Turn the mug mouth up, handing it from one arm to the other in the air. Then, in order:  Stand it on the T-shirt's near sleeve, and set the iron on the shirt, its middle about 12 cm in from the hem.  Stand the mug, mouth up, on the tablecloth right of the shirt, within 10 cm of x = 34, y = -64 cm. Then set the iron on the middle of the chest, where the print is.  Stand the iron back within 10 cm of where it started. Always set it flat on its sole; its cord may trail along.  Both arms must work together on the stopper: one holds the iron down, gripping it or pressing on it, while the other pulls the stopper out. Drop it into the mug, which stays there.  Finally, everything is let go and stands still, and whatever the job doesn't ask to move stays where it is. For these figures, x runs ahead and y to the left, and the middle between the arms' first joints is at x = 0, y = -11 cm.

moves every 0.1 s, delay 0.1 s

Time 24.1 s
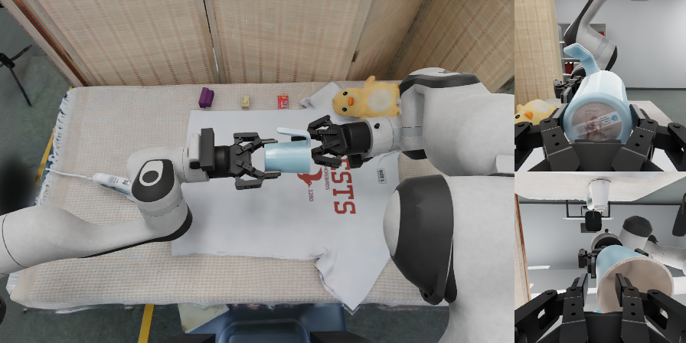C566 R517656336401499488512500401028e556572266 L508655327600499506506500400067e362632248

R498502505500502499476 L502500502
R498502504500501499486 L500499502
R498501503500500499494 L500499502
R499500501499500499494
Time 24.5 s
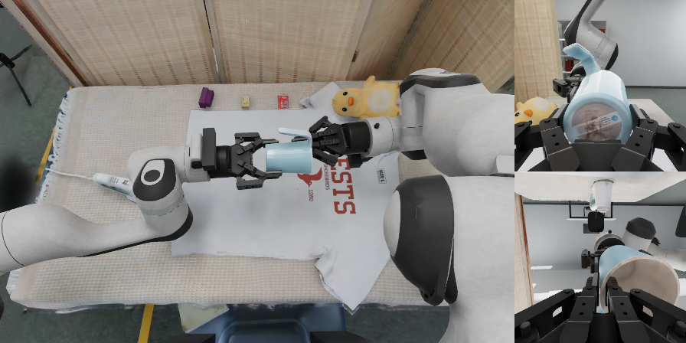C566 R517656337401499490510501401006e556572266 L508656328600501506506499400067e363631248

R499500501499500499494
hold
hold
hold
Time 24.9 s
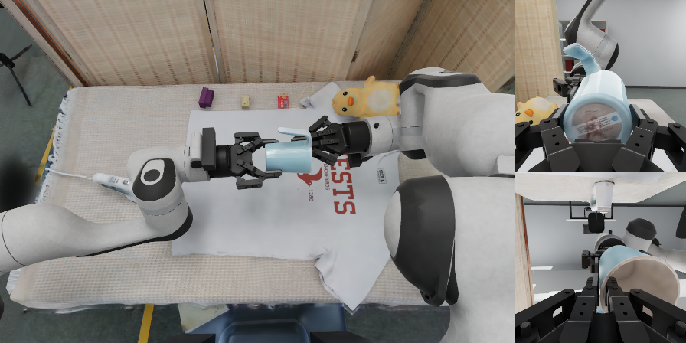C566 R516656337401500490510501401006e556572265 L508656328600501506506499400067e363631248

hold
L501499499500501499518
L501499499500501499518
L500499499501501499518
L500499499501501499517
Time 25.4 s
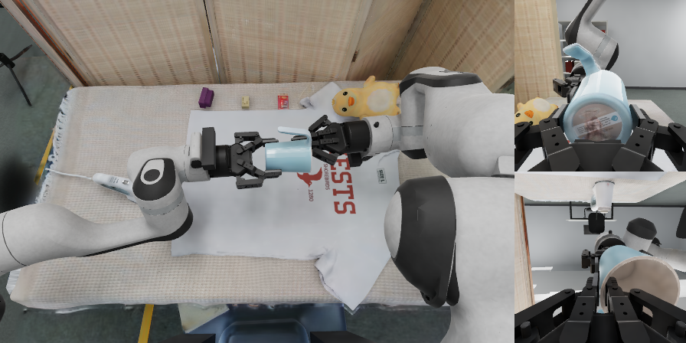C566 R516656338401500490510499401005e556571265 L508655327600499505505501400076e363632248

L499501502499500500509
L498502503
L498502503
L499502502
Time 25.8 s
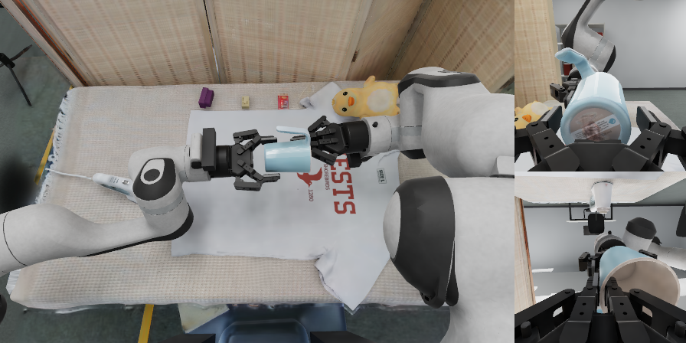C566 R516656337401500490510498401005e555571265 L508655327600498505505501400085e363632248

L499502501
L500502500
L500502500
L500502499
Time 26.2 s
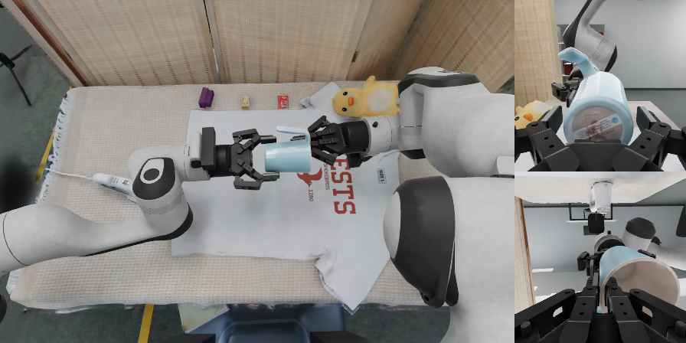C566 R516656337401500490510499401005e556571265 L508655328600499505505500400085e363632248

R515500499 L486502499
R529500499 L471502499
R537503494501499496495 L458504500501501506500
R540505487500498492495 L448506499502501511500e484449470
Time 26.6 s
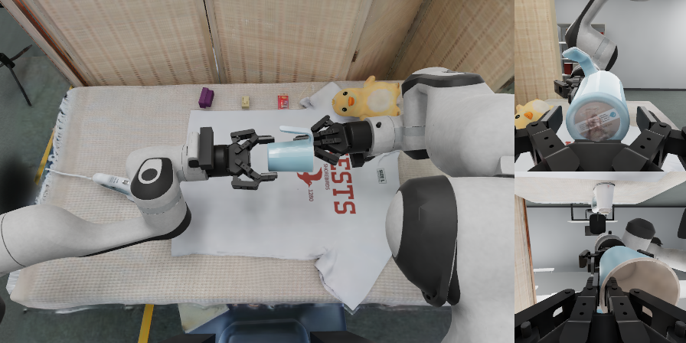C566 R519657338400502491509500400005e556571265 L506655328600498505505500400085e362631247

R534508478500497486495 L445510498502502518500e488429470
R525509472500497481495 L446514496503504524500
R518510467500498476495 L449516494503505527500
R513509463501499474495 L451516494503505529500
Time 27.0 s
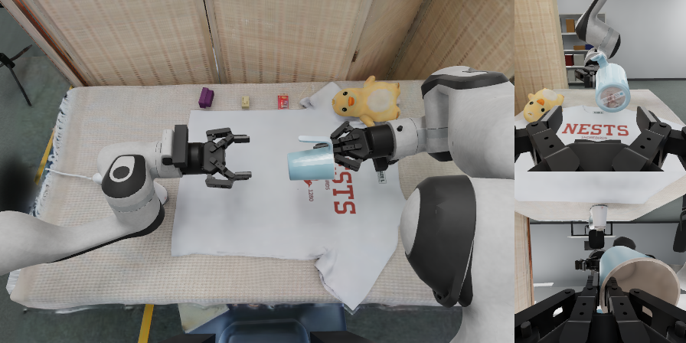C566 R531661334402515490510499400005e559569262 L490657329600508505505502400085e358621238

R511508461501499474495 L452516495503505530500
R511507459500500474495 L451516495503505530500
R512508459499500474495 L450516495503505529500
R513509459499501474495 L449516496503505529500
